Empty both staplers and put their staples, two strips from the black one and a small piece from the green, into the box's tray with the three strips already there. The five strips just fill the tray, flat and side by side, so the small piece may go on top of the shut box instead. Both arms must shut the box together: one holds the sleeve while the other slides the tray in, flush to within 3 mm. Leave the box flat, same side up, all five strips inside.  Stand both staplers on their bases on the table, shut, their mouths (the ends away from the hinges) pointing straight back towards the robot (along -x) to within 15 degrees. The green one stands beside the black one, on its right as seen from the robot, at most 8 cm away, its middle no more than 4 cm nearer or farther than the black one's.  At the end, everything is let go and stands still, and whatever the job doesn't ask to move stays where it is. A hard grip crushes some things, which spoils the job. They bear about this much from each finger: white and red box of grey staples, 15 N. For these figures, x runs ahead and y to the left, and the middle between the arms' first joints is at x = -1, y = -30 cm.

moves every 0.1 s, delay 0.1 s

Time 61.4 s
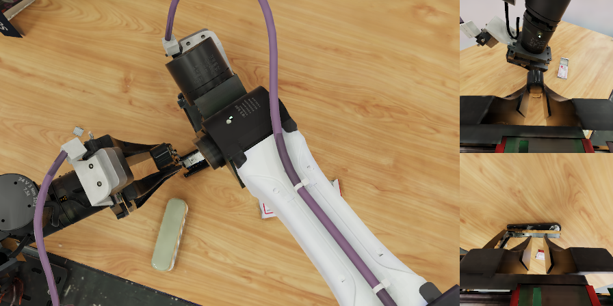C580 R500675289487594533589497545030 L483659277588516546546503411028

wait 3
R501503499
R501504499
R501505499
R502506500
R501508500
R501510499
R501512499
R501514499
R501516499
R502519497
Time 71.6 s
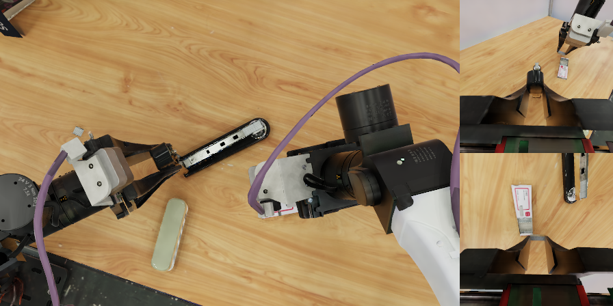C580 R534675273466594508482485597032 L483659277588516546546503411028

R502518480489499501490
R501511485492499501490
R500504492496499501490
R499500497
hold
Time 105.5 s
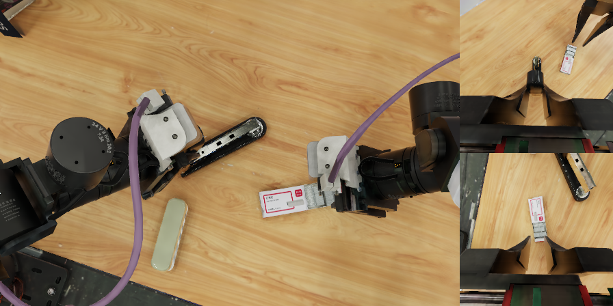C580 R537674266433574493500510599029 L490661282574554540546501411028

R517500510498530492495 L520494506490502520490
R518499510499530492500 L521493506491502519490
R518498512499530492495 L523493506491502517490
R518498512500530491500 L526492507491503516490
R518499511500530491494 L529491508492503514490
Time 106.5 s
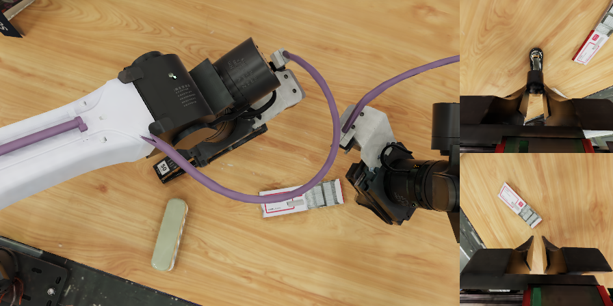C580 R548676268453586519561515578015 L495672286520597512546501411028

R519497512501530491495 L529493508498502502490
R519497512502530491500 L529495508498502502490
R519497511502531491500 L529496507499502500490
R519496511502531491500 L528498507500502499490
R519496512503531491500 L527500506501502497490
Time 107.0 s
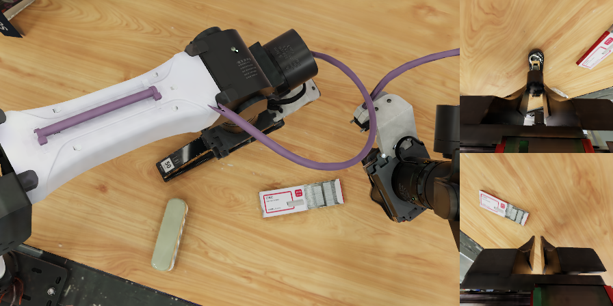C580 R554677269471592527584511553010 L497677287503600502545501411028

R517496512503529491500 L527499506501502497490
R513496512504523493500 L527496506502501494490
R510498512505518494495 L528493506503501492490
R507500512506513496495 L527491506504501490490
R505502513506511496500 L527491506504502490490
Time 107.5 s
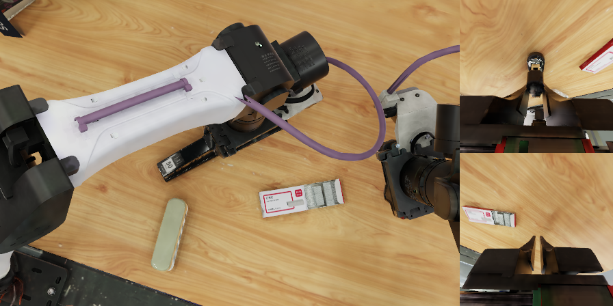C580 R559678269486595528596506529005 L497680287495600499545501411028

R505505512506510496500 L527492506504502490490
R505508511505509496500 L527492506504501490490
R504509509504508497500 L525492505504501490490
R502507509504506497500 L520494504503501492490
R501504509504504498500 L514496504503500494490
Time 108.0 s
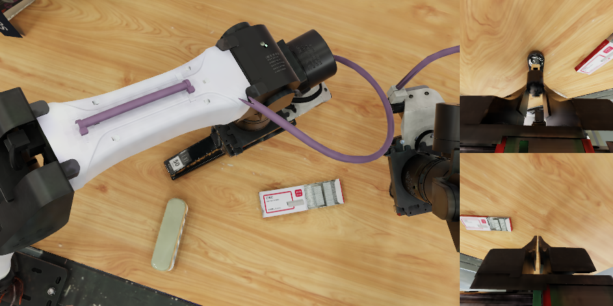C580 R561679270491595530598503521001 L501679288498600500544501410028

R500503508505503498500 L509497504502500495490
R500502508505502498500 L505498503501500497490
R500502508505502498500 L502498501
R500501508504502499500 L502498501
R500499507504501499500 L502498501
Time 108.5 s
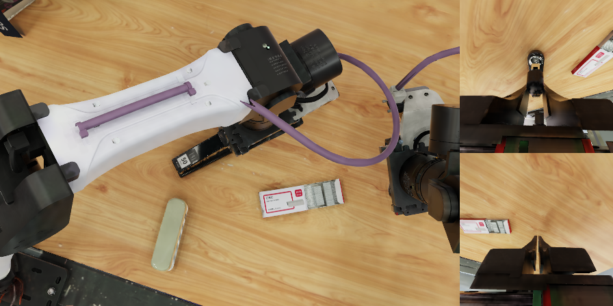C580 R561680270493595531598501519001 L503679288501600502543501410028

R500499505 L502498501
L502498501
L503498501
L503498500
L503498500
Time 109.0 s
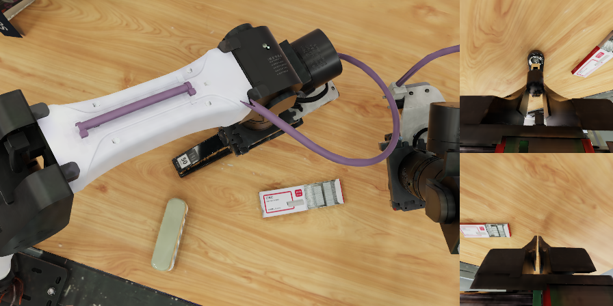C580 R561680272494594534598500518001 L503679288502600502543501410028

L502498500
L502498501
L502498501
L502498501
L501498501
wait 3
L500499500501500500525
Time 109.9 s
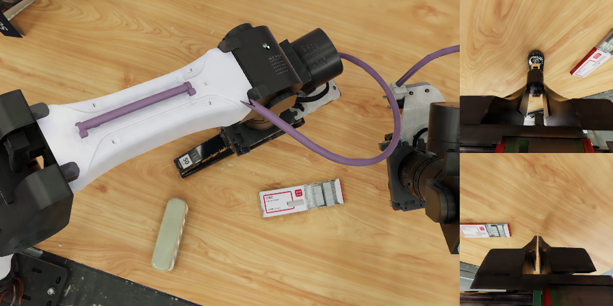C580 R561680272494594534598500518001 L504679288503600502543500410028

L500499500501500500525
L499499500500500500521
L496498499
L495498498
L495499498
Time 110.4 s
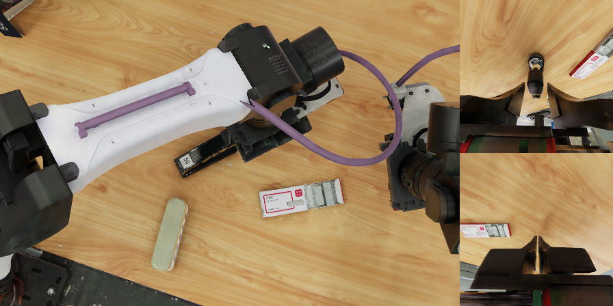C580 R561680272494594534598500518001 L505679289505600503543501410051

L495500497
L488507494496500508500
L483512490493500513500
L483514491493500513500
L482522491492500515500
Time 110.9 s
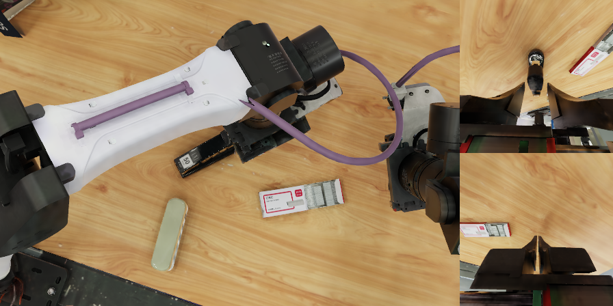C580 R561680272494594534598500518001 L504677288503600502543500410051

L480529490492500516500
L481530490492500515500
L483527491493500514500
L487524494495500511500
L490524496496500509500
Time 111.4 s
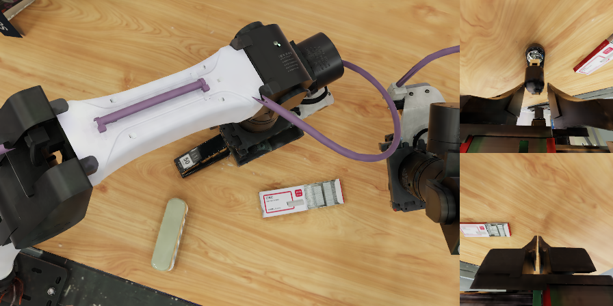C580 R561680272494594534598500518001 L501680287493600496543500410051

L491525497497500507500
L491526497497500507500
L492525497497500506500
L491524497497500507500
L491524496497500507500
L491524496497500507500
L491524496497500507500
L490524496497500507500
L491521496497500506500
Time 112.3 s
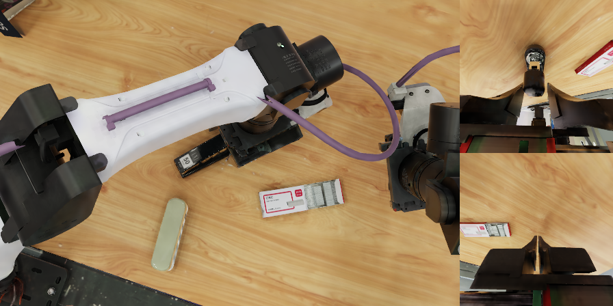C580 R561680272494594534598500518001 L500683286491599495543500410051

L493514497498500504500
L497504499
hold
L500498501
L500497500
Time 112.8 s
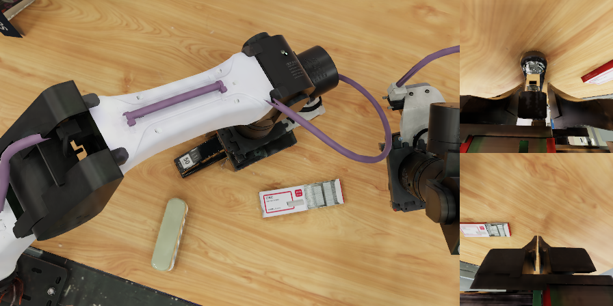C580 R561680272494594534598500518001 L499688285487599493543499410051

L500497500
L500497500
L500497500
L500497500
L500497500
L500498500
L500498500
L500498500
L500498500
L500498500
L500498500
L500498500
L500498500
L500498500500500500468
L500498500500500500468
L500498500500500500477
L500498500500500500486
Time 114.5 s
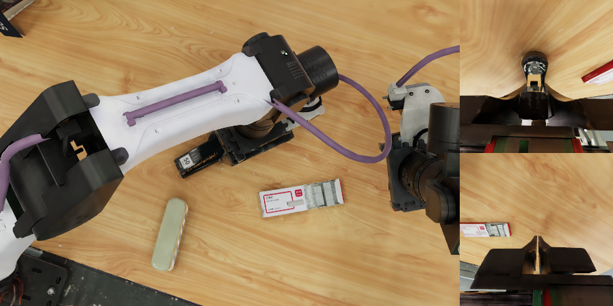C580 R561680272494594534598500518001 L498688285486599493543500410035

L500498500500500500486
L500498500500500500486
L498484498500503500490
L496470497500506500490
L493460495500510500490
L492452495501512500490
L493457494501518499490
L491465493501524499490
